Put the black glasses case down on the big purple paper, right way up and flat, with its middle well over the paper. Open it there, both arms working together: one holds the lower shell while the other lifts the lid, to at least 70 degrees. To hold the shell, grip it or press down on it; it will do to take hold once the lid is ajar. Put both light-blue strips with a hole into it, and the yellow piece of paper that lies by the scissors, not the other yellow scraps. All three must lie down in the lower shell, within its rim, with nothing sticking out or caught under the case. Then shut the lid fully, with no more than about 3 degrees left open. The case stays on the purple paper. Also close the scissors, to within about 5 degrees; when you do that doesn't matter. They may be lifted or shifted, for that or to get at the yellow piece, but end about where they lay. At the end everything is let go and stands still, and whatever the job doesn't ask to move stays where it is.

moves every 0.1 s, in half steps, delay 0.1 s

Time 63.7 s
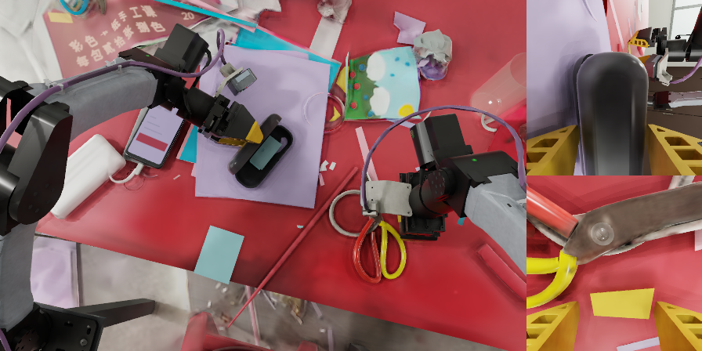C575 R566683279500600500506500600054 L500672309586531460525405480050

R500518510500500500492
R500518508502500500492
R500518508500500500492
R500518508500500500492
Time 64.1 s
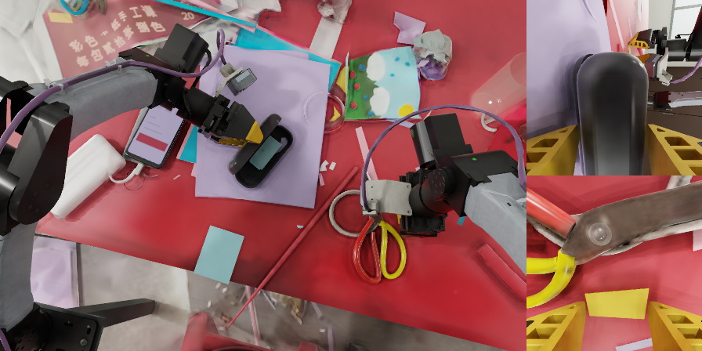C575 R566683279500600500506500600045 L500672309586531460525405480050

R500518508500500500492
R500518508500500500495
R500518508500500500506
R500518508
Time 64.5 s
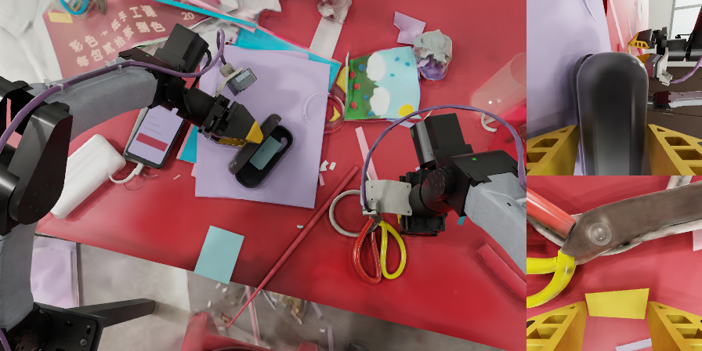C575 R566683279500600500506500600044 L500672309586531460525405480050

R500518508
R500518508
R500518508
R502518498496500501500
R503518485492500500500
R502484481489500498500
R503450475487502498500
R495408493496506503500
R486368511506512509500
R460372526513518516500
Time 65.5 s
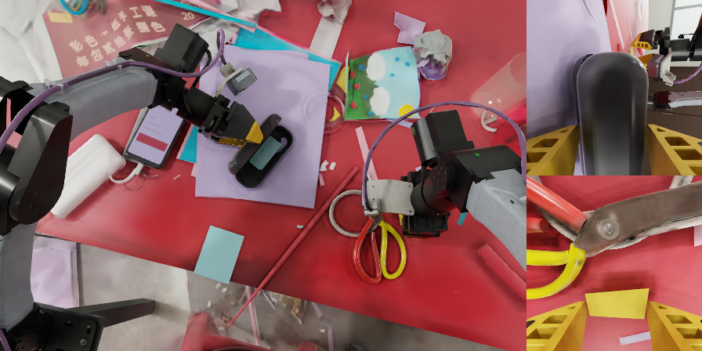C575 R566679279500600497506503600044 L500672309586531460525405480050

R436388525517524523500
R436420507509520523500
R419448504506520527500
R407460513508522531500
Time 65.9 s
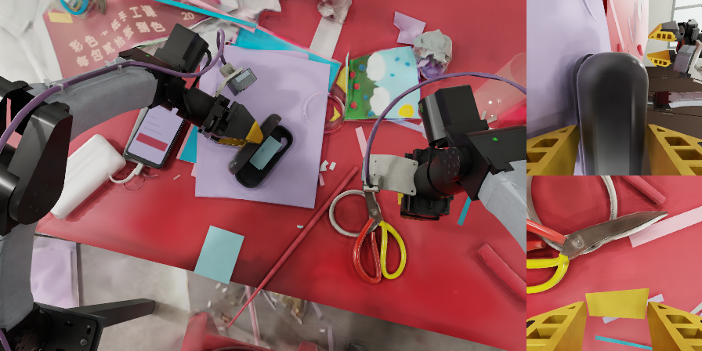C575 R562669285495600505515496599044 L500672309586531460525405480050

R421462514509520527500
R413464526512522530500
R407464533515526534500
R393468538516528538500
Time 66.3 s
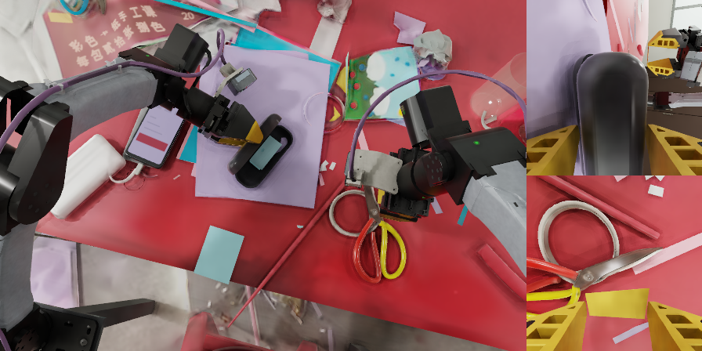C575 R553669286488599507524496597044 L500672309586531460525405480050

R383472538516528540500
R381474538514530540500
R384476540512530540500
R385478537512530540500
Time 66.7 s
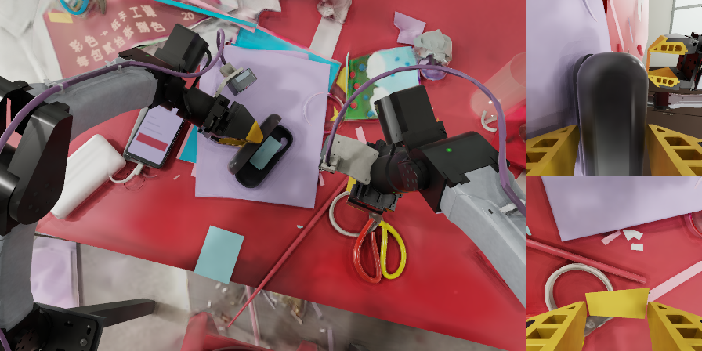C575 R540668291477596516536493593044 L500672309586531460525405480050

R386476539513530542500
R385472537515530542500
R393474534512528540500
R411476524509522535500
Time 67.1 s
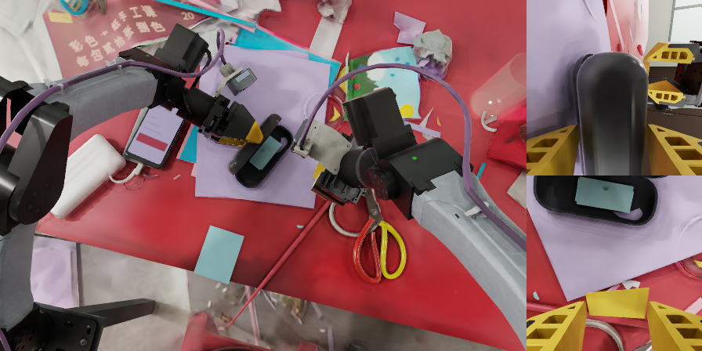C575 R527668296467591526549494587044 L500672309586531460525405480050

R422480520508518529500
R432480516507516525500
R435482513507512523500
R443482509506510521500
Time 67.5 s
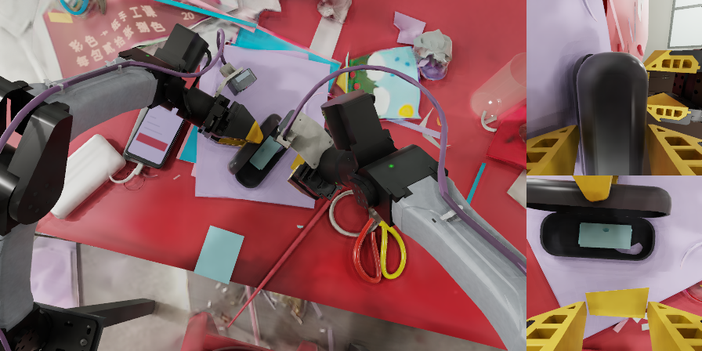C575 R519668299462587532558496582044 L500672309586531460525405480050

R451482508506508517500
R460482506505506515500
R462482506505504513500
R462484504505504513500
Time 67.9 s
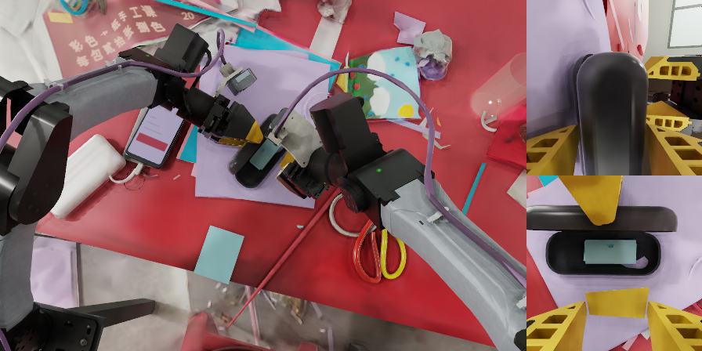C575 R515668299459585534561498579044 L500672309586531460525405480050

R458486504505502513500
R456488503506502511500
R462486502506502511500
R470482502506500509500
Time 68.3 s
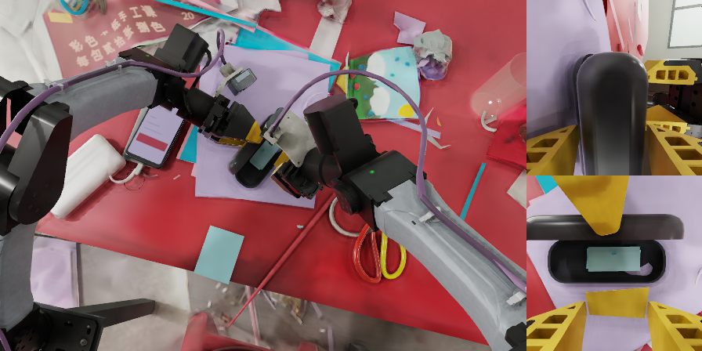C575 R512669300458584534562499578044 L500672309586531460525405480050

R476480505506502509500
R478478504506502509500
R478480504505500507500
R480480504505500507500
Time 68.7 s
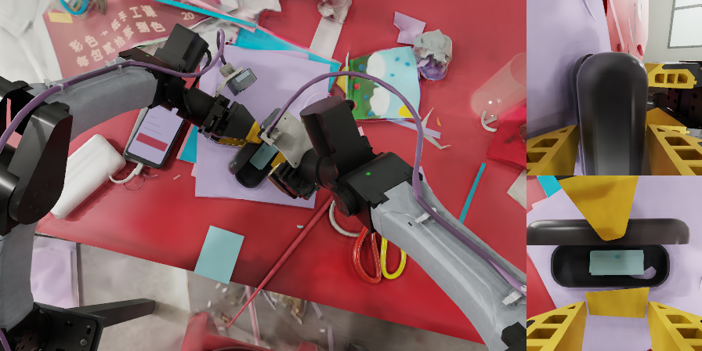C575 R511669300457583535562499578044 L500672309586531460525405480050

R482482502504500507500
R484482501503500505500
R490484502
R494486501
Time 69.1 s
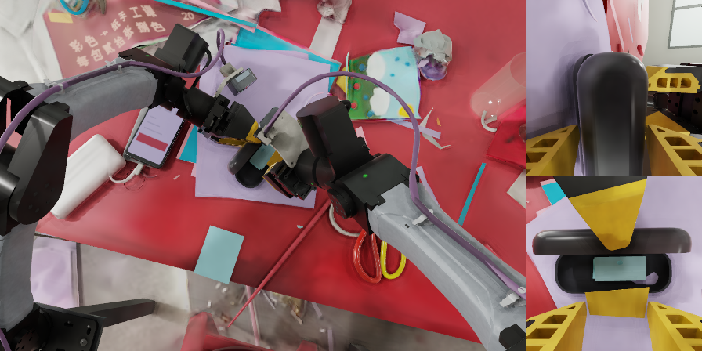C575 R510669300456582536563499578044 L500672309586531460525405480050

R496486503
R496488503
R496488503
R496488503
R496488503
R496488503
R496488503
R496488503
R496488503
R498490502
R498492500
R500494500
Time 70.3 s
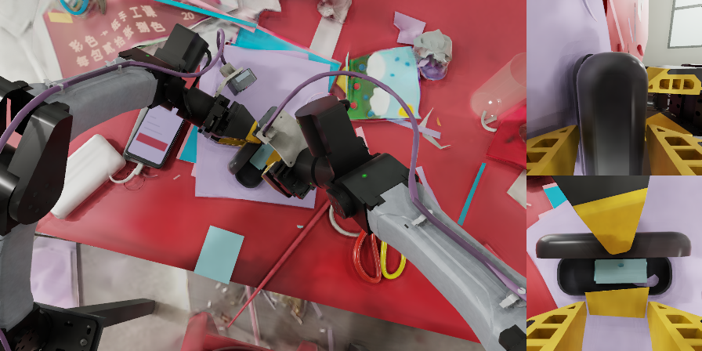C575 R509668300456582536563500578044 L500672309586531460525405480050

R500494500
R500494500
R500494500
R500496500
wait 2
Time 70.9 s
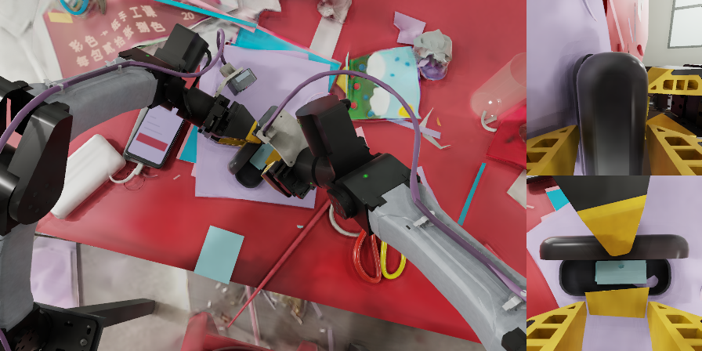C575 R509667300455581537563500578044 L500672309586531460525405480050

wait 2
R493506505
R488512511502500502500
R479524516
R473540518
R473554518
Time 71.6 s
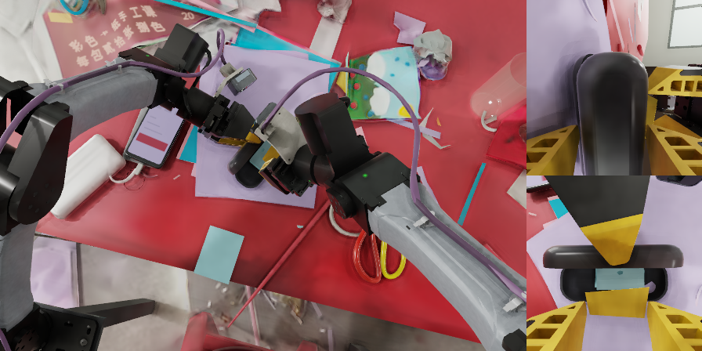C575 R507665302453580539562498578044 L500672309586531460525405480050

R478570515495500497500
R491578506491502494500
R498574502491502494500
R500568500493502495500
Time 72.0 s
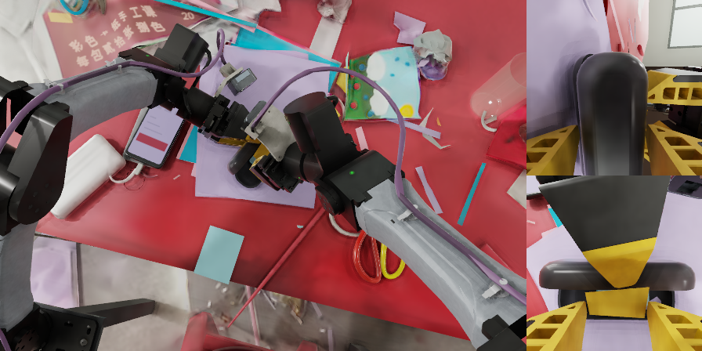C575 R504668303452579539561498579044 L500672309586531460525405480050

R502572500491502494500
R502572500491502494500
R502572500491502494500
R502572500491502494500
R502572500491504494500
R504570497491504494514
R505570495491504494513 L501500496
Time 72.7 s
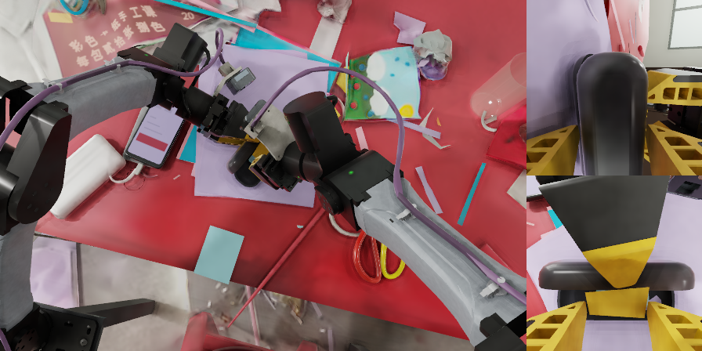C575 R503668304452578540561498579046 L499672309586532461526405480050

R508570488488502490508 L501500496
R513548481488502490500 L501500496
R511498485495502497500 L501500496
R513464491500502500500 L501500496
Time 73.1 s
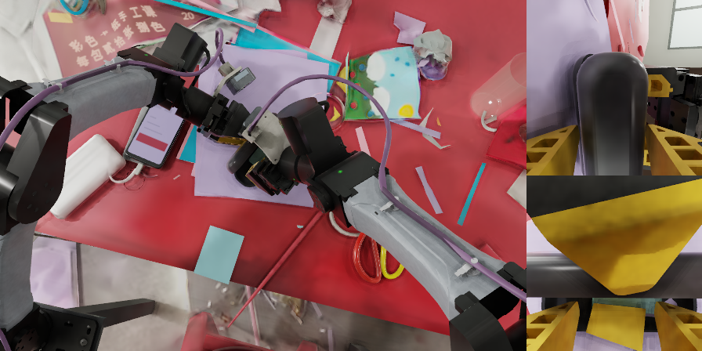C575 R503676304453580537561500579056 L499672309586532461525405480050

R524436485507502507500 L501500496
R533408479515502513500 L501500496
R545406469518504517500
R544412475518504519500
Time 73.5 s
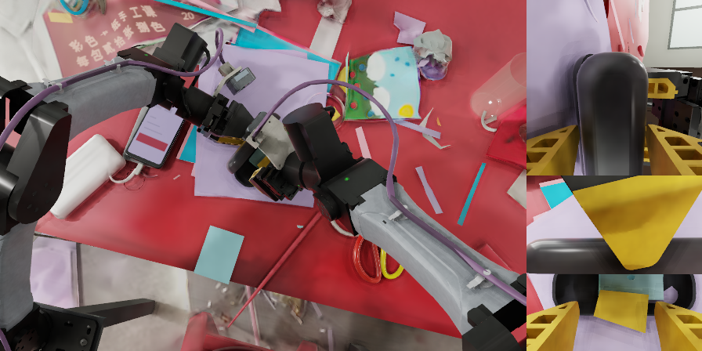C575 R505672300452579538561499579056 L499672309586532461525405480050

R543434481516504517500
R540456484511504514500
R528466488506504511500
R522466489506502509500
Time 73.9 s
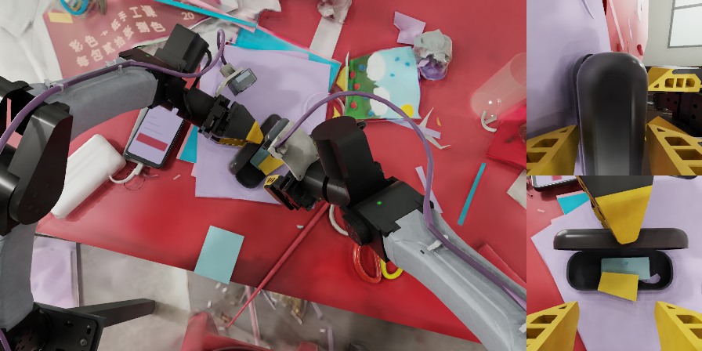C575 R511667297449574543563499578056 L500672308586531460525405479050

R521462492508502509500
R524462489508502509500
R526464489506504509500
R526464489506504509500
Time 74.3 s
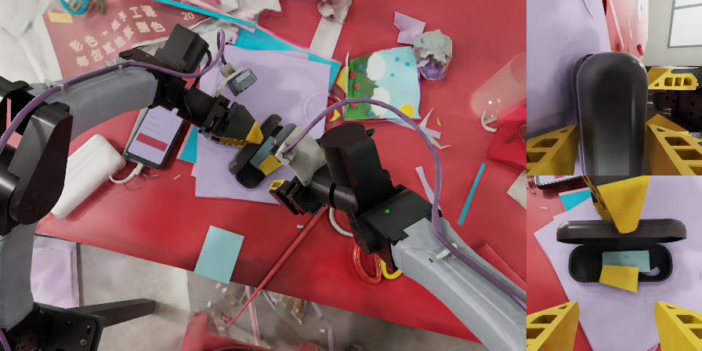C575 R512666295448573544563499578056 L500672308586531460525405479050

R526466489505504507500
R522468489505502507500
R517468494505502507500
R514470497505502505500
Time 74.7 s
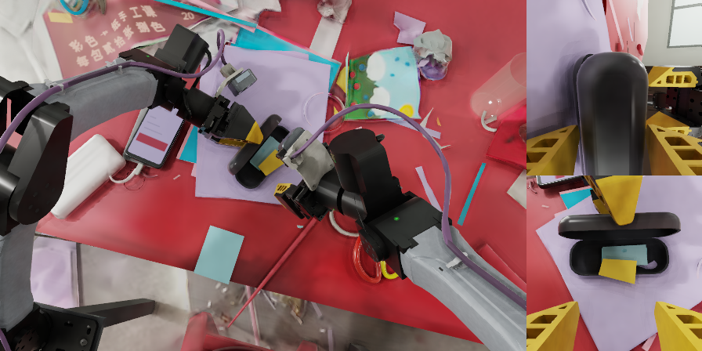C575 R514665293447572544564499577056 L500672308586531460524405479050

R512470498505502505500
R514470497505502505500
R514470497505502505500
R510474498
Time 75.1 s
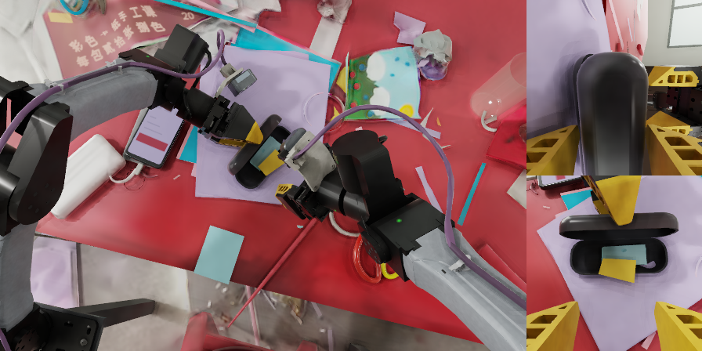C575 R515664293447572545564499577056 L500672308586531460524405479050

R506484501
hold
R502506498
R502506498
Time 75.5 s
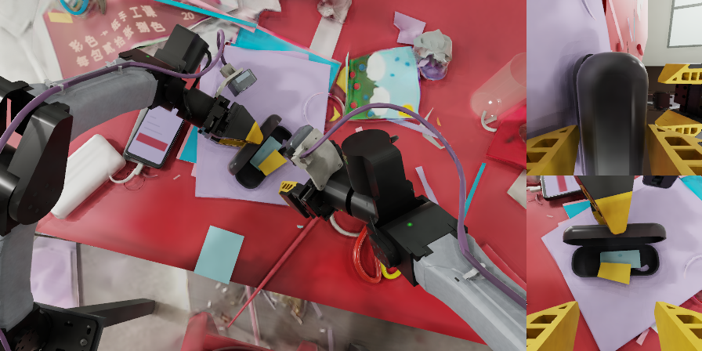C575 R516661293446569547565499576056 L500672308586531460524405479050

R500504498
R500504498
hold
R490514510497502496500
R479526518497502495500
R465542529496502493508
R455554542496502491508
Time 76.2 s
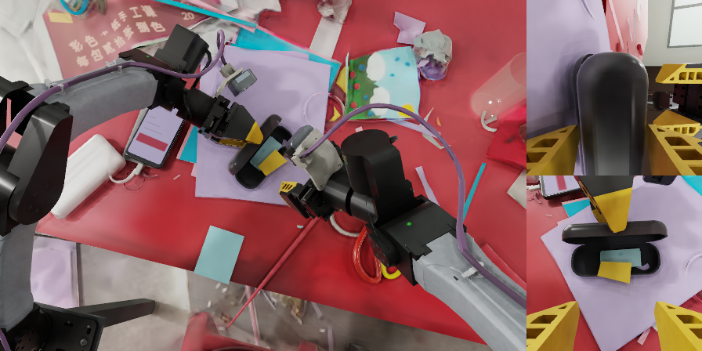C575 R516662294446570546565500576058 L500672308586531460524405479050

R446556548498502492500
R443550550500502492500
R451544549503502493500
R456540544505502495500
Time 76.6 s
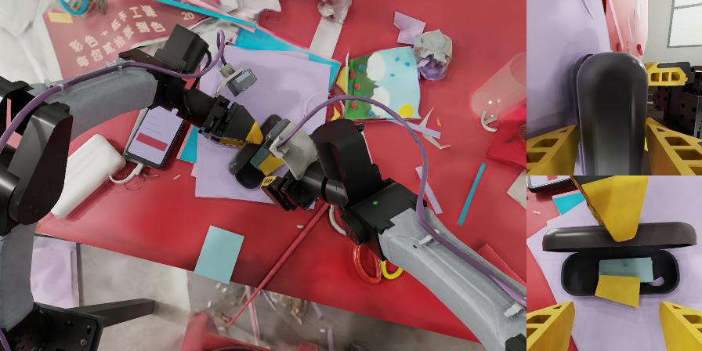C575 R509671299447573543564502577063 L500672308586531460524405479050

R473544526503502493500
R484548513501504494500
R490542510501504494500
R492538510501502494500
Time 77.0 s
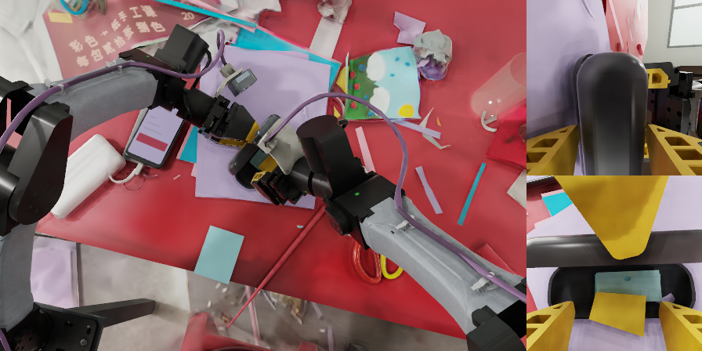C575 R506675301447573542564502577063 L500672308586531460524405479050

R494526509503502493500
R496516509503502495500
R496512509
R496514509
